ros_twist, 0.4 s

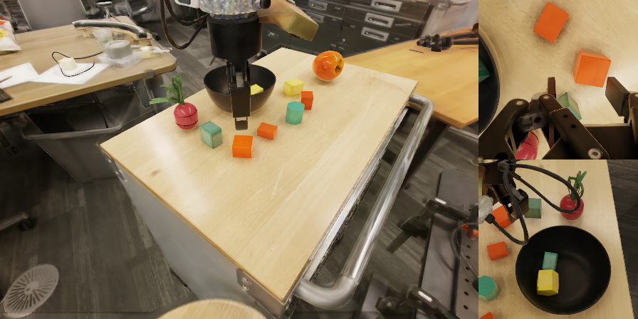R 588 113 71, -1 -4 -100, -68 74 -2, 55. Camera 359 392 313, 46 -54 -70, -78 -63 -2

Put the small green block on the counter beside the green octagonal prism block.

twist: {linear: {x: 0.073, y: -0.090, z: 0.031}, angular: {x: 0.03, y: -0.02, z: 0.47}}
gripper: {position: 0.049}
